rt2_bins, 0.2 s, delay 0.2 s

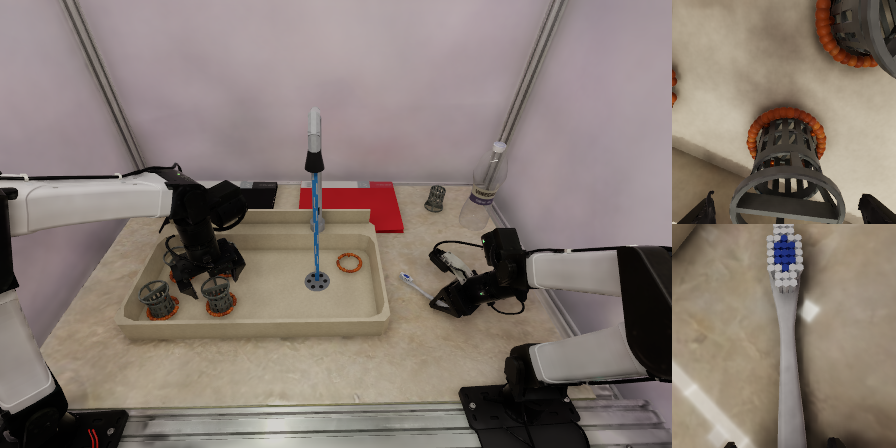R 224 -319 19, 34 50 -80, 61 -76 -21, 37. L 245 176 82, 0 0 -100, 50 -87 0, 77. Camera -199 -35 638, 75 -7 -66, -7 -100 2

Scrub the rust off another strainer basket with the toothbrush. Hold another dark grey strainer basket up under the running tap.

0 128 128 128 128 128 128 153 128 128 128 128 128 128 38
